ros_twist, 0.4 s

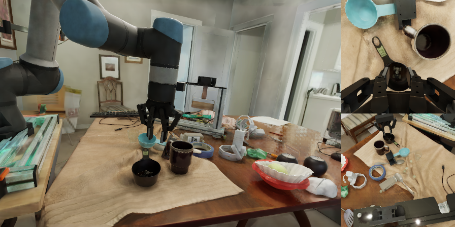R 510 -167 128, -2 7 -100, 86 -50 -6, 32. Camera 441 -631 302, 21 95 -22, 98 -20 9

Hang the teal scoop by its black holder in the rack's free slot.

twist: {linear: {x: 0.165, y: 0.177, z: -0.023}, angular: {x: 0.43, y: 0.10, z: 0.36}}
gripper: {position: 0.032}
